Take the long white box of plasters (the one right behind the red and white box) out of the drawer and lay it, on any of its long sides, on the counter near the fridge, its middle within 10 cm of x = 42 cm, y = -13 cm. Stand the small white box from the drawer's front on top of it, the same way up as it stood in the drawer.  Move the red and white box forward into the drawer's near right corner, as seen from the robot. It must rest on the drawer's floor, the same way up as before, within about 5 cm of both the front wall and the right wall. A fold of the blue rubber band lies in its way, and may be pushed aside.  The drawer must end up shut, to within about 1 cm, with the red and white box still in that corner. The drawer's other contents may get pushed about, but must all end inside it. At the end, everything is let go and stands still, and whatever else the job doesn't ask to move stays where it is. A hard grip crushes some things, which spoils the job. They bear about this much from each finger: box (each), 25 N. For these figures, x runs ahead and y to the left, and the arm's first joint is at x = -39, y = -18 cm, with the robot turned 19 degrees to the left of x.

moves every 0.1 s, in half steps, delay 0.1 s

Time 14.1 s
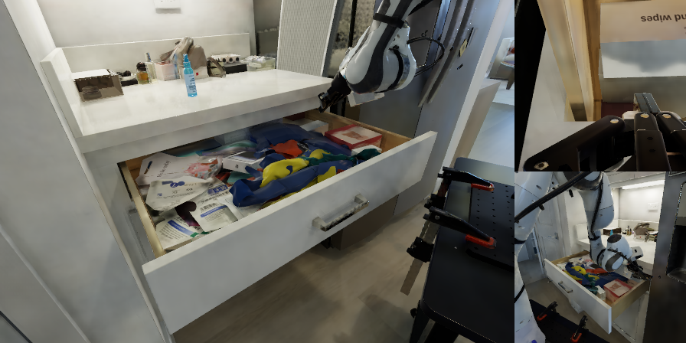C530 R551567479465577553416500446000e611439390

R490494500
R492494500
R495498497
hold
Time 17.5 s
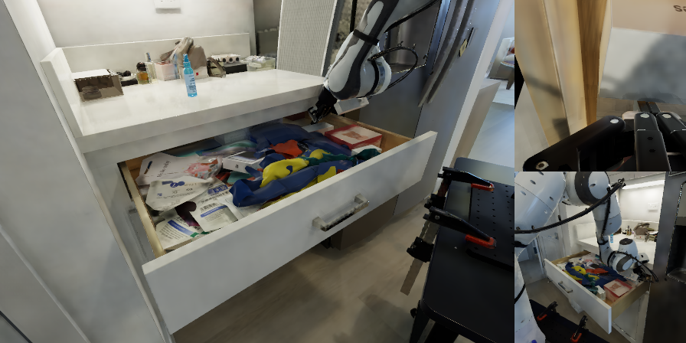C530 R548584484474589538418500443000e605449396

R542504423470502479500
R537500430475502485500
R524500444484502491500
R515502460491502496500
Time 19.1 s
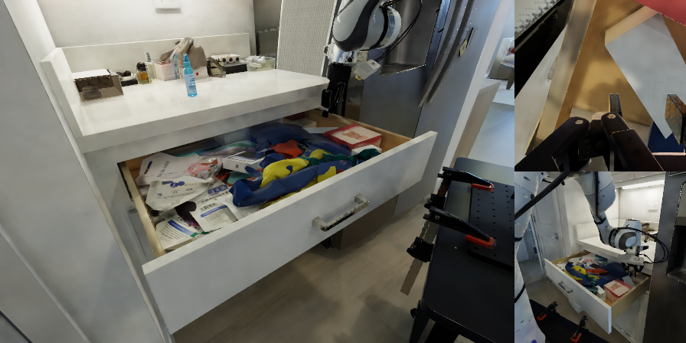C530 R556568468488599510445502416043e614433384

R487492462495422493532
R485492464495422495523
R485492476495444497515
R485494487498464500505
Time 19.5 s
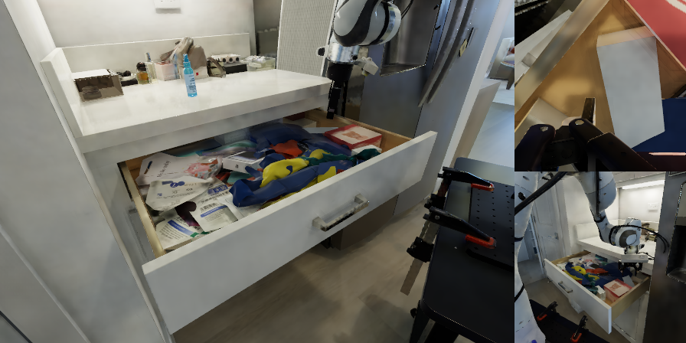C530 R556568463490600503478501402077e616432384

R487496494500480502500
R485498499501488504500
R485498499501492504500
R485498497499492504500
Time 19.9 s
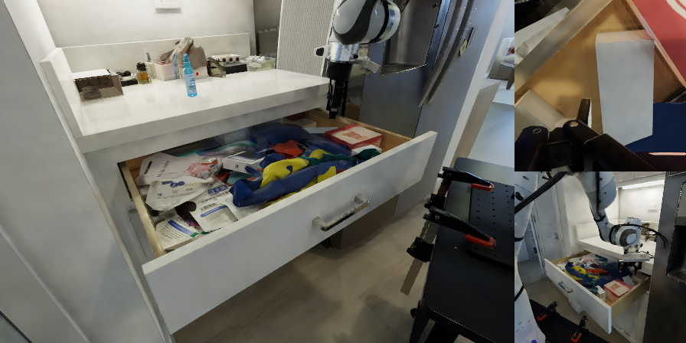C530 R556568462491600501487500401080e617432384

R487498498501494504500
R490498500
R494500501
R496500501
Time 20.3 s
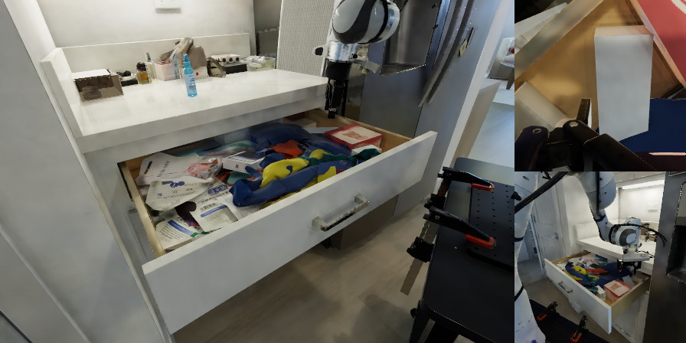C530 R555567461490600501490500400080e617432384

R496502501
hold
hold
hold
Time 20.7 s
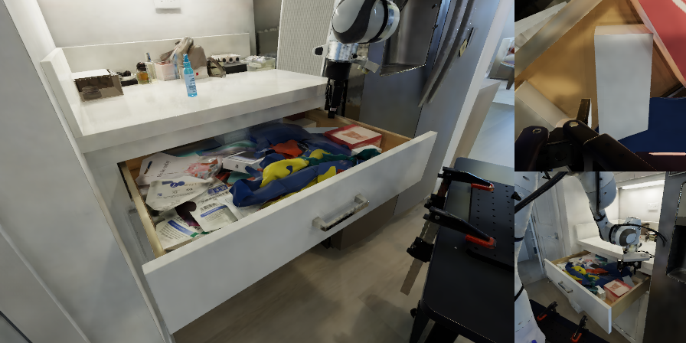C530 R555567461490599501490500400080e617432384

hold
hold
hold
hold
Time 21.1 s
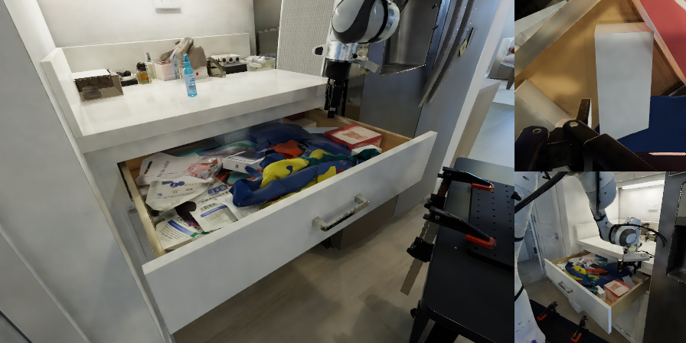C530 R554567461489599501490500401080e617432384

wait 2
R494508511506502499493
R486514525512502498493
R486528525512502498495
R492540522511504496500
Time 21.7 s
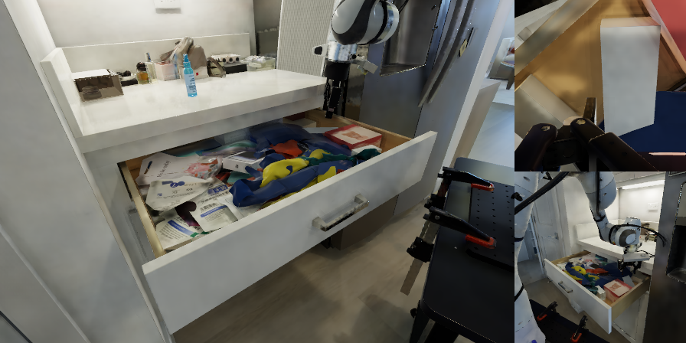C530 R553567463488599503490502401072e617432384

R498552519507504495500
R501556516505504495500
R503556514501502496500
R500556512497498496500
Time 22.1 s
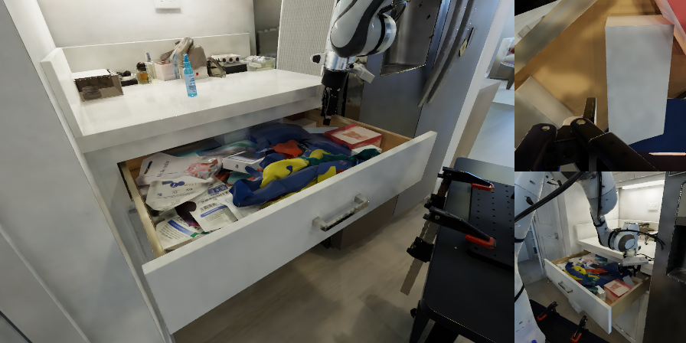C530 R552574464488599506490505401073e614436387

R500552512495494495500
R498552513491490496500
R500550510491490498500
R501550504491492498500
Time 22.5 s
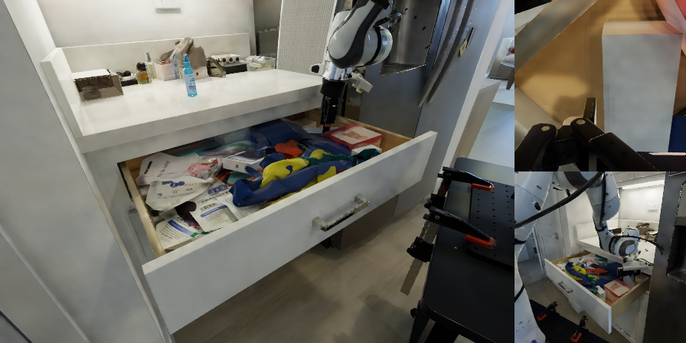C530 R552581463488599504492503400073e612440391

R500538500493496497500
R498528500495498497500
R496514503
R497504507
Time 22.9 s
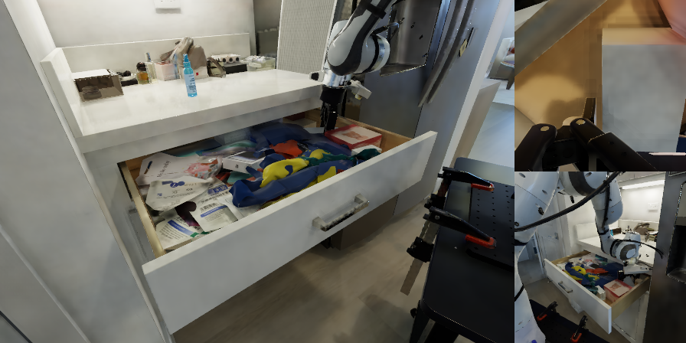C530 R552586463488599501494501400073e612443394

R499504504497498496481
R501504504497498496481
R501504504497498496484
R503502504500498498493
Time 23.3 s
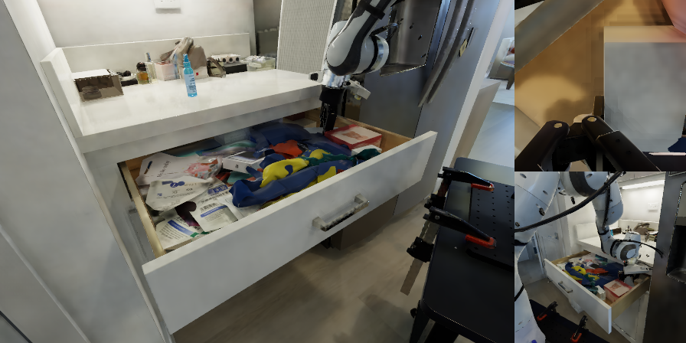C530 R552586464489599501494500400058e612443394

R502504498
R502504498
R502504498
R502504498
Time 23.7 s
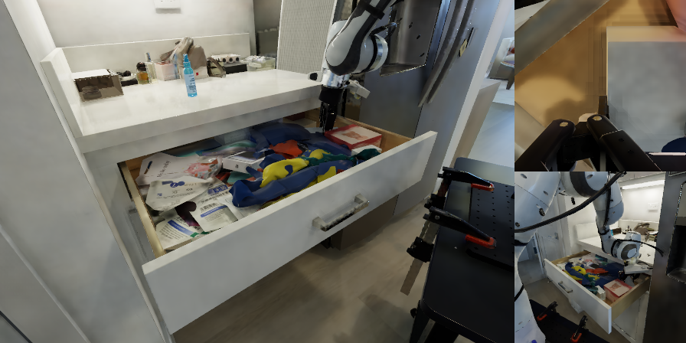C530 R552586464489599501495500400055e612444395

R502504498
R502504498
R502504498
R502504498
R502504498
R502504498
R502504498
R502504498
R502504498
R502504498
R502504498
R504480497
R504456497
R503422495
R503390495
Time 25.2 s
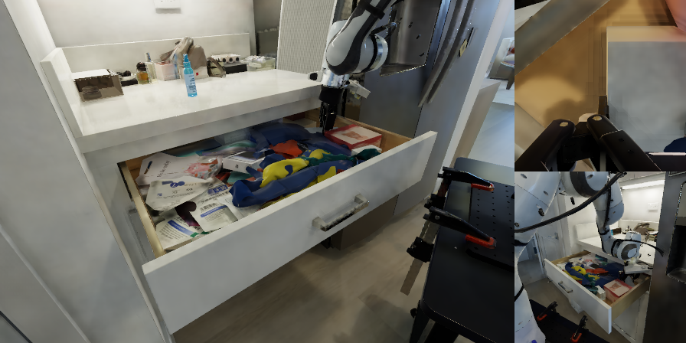C530 R552586464489599500495500400055e613443394

R506372491
R510366486
R517388474
R525410463
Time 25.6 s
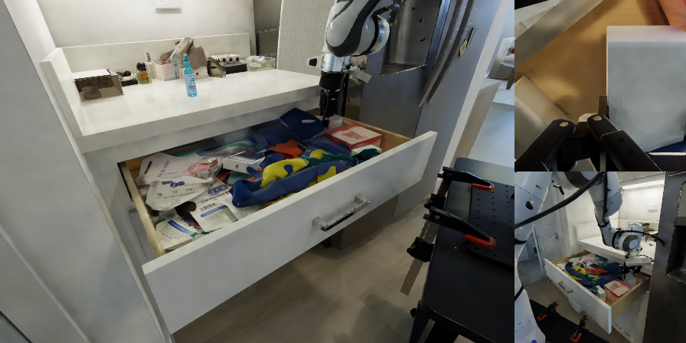C530 R552573465490600500496500400055e615438390

R528422454
R527426452
R520396455
R514366459
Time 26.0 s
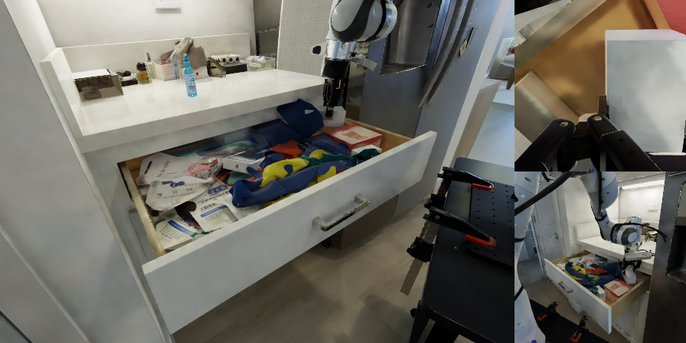C530 R554565463490600501496501400055e618432384

R508332466
R507310472
R505326475
R502348477
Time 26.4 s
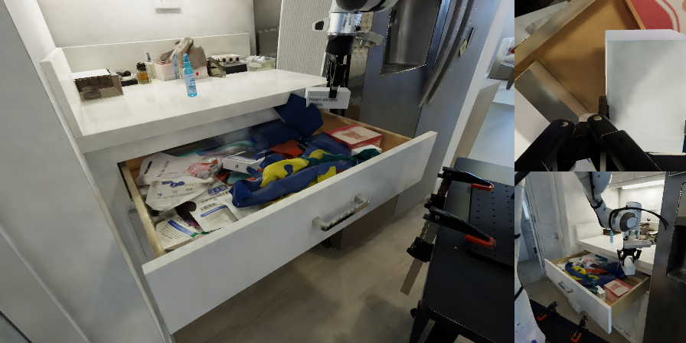C530 R554547460491600500494500400055e621425376

R501400482
R499442484
R497470486
R498480488497498505500
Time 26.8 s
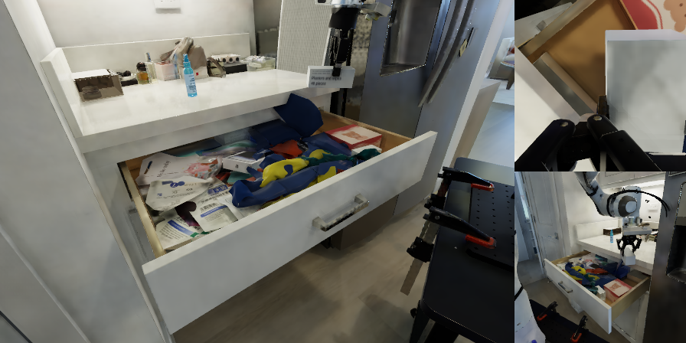C530 R555533459492600502494501400055e624421368

R496480489497500507500
R494480491499500506500
R497480493
R499482494
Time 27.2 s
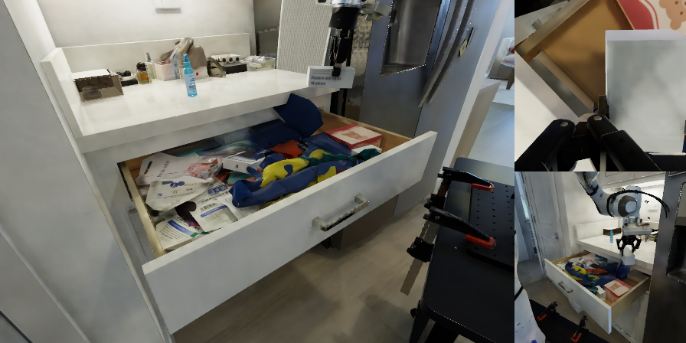C530 R555533458491600500494500400055e624421368

R501486496
R503492495
R505500495
R505504495
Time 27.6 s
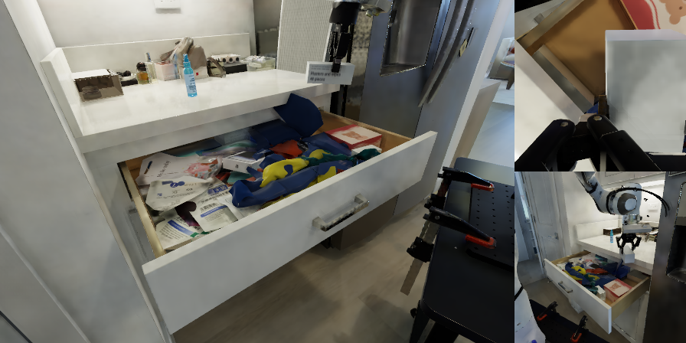C530 R554530458489599501494500400055e624420366

R505506495
R504504497
hold
hold
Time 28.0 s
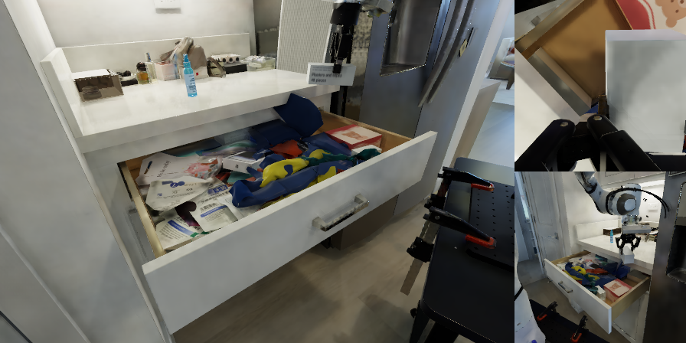C530 R555531457490599500494500400055e625420366

R499498504
R499500504
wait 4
R496500503
hold
hold
R476488513
R456478523
R416464551500502500500
R384458577498508498500
R366478607495520497500
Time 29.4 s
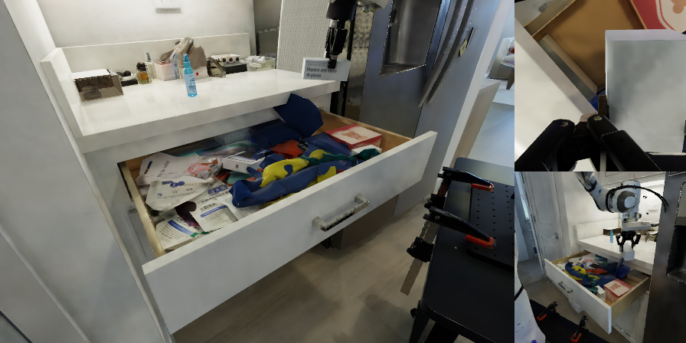C530 R551528459488599502495502400055e624420366

R358504631495528495500
R364526642493534493500
R373540645493536493500
R401550623495530493500
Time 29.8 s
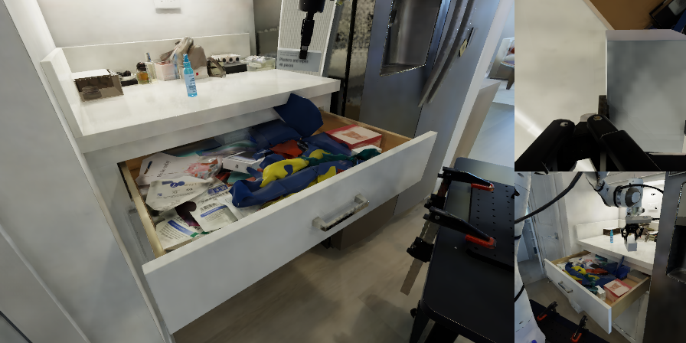C530 R530522474487599504485501401055e614431380

R427556598497524493500
R458566565497516493500
R480570543497512493500
R495564527497510493500
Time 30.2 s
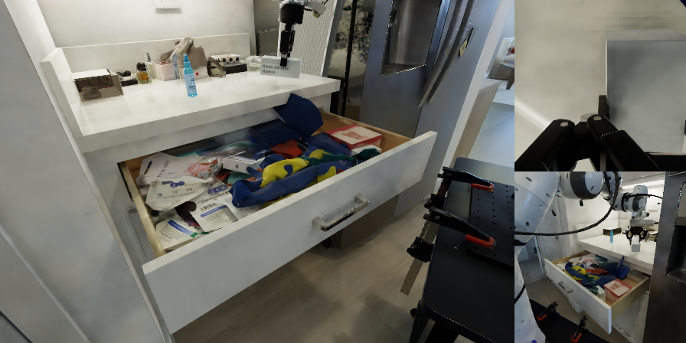C530 R519529485487599503476500403055e605445392

R504554520498508492500
R505536517501508494500
R503522516501506494500
R503516516503506493500
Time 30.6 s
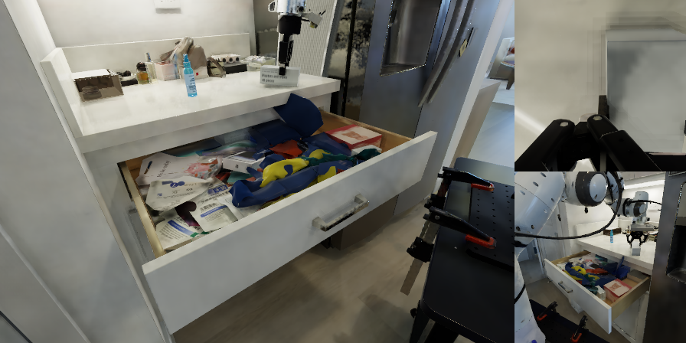C530 R518535486487599502475498403055e603449394

R503514516503506493500
R503516514501506494500
R503516514501506494500
R502514512501506496500
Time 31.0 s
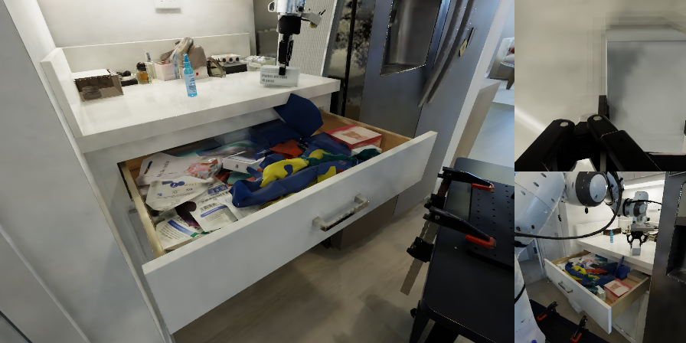C530 R518535487488599502475499403055e603449394

R503512507
R505508503
R506506501
R506506499
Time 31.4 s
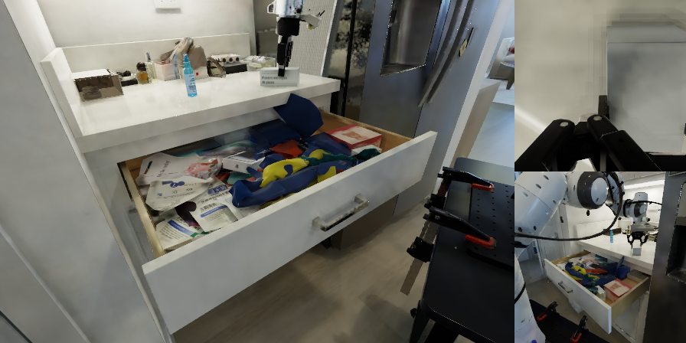C530 R518536488489599503473500404055e602451395

R506506499
R506506499
R506506499
R506506499498500498517
R506504499498500498517
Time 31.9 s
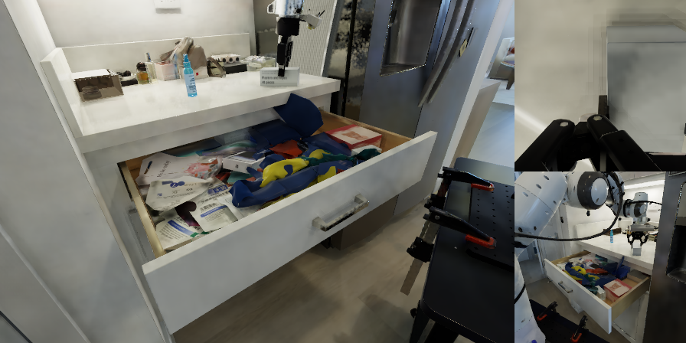C530 R518537488490599503472500404055e602451395

R504480499498500498522
R496446499500500502512
R498412490500498502514
R502392481500498502509
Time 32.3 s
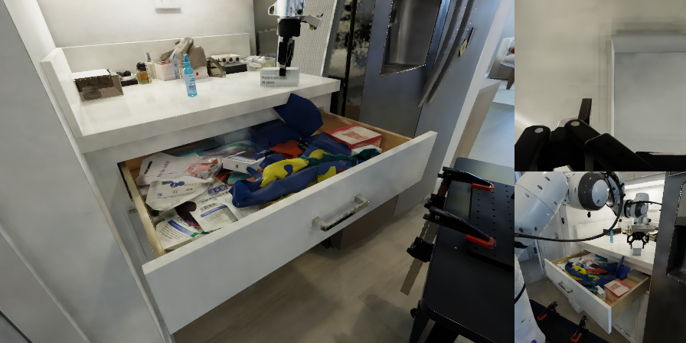C530 R519536489491600503472500404078e602452395

R526406454500498502509
R544426431
R577456394
R605478366
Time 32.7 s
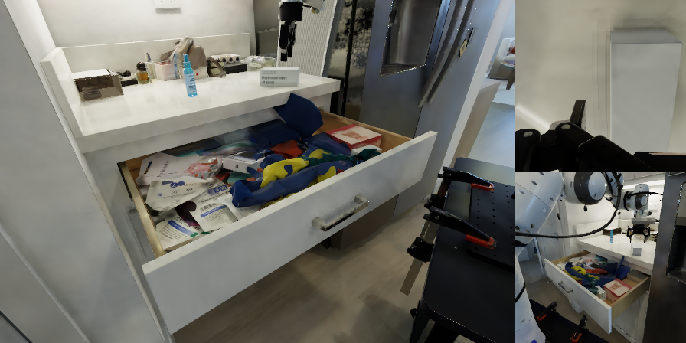C530 R521527488491600504472501404087e603448393

R623494344
R636502329499498506500
R644518318497482507500
R649538310498468509500
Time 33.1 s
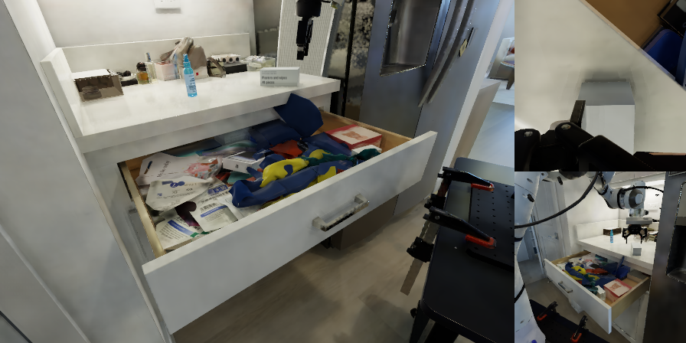C530 R533525477492600504471501404087e612433383

R648554315498452511500
R642558326503442514500
R636558337505434517500
R631558344505432517500
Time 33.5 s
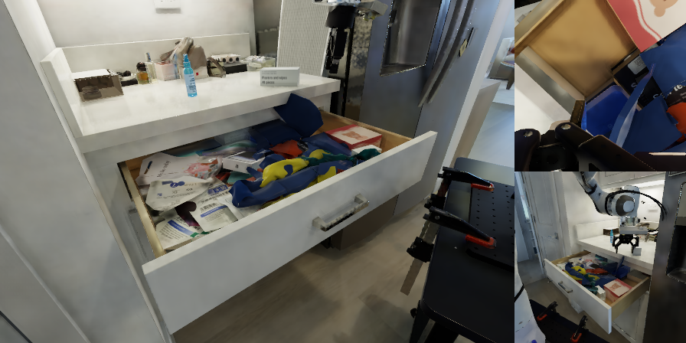C530 R553534452489599496494496400087e624420365

R629560353507432517500
R626560360507434517500
R611562377509448515500
R595566390510462512500
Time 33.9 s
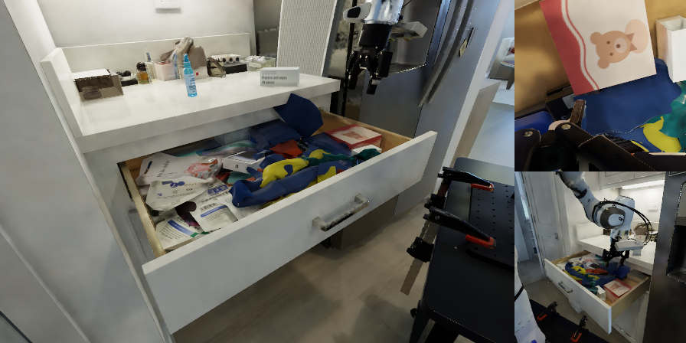C530 R570546433485598489527494404087e629416354

R570562411510478510500
R551558427510488508500
R532534453509494506500
R519512472509496506500
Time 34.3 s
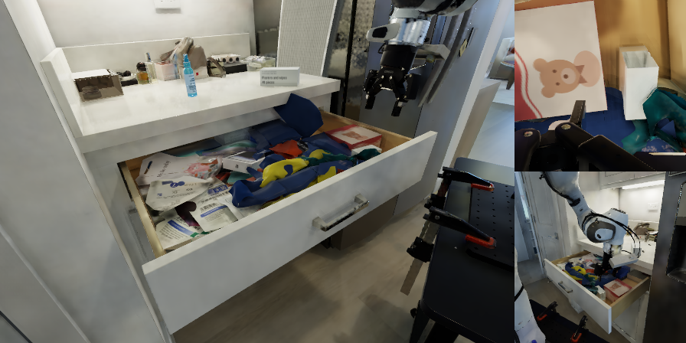C530 R580557421483598488539495408087e632415350

R511496486509498506500
R507490493509498506500
R507488495509500504500
R509488492509500504500
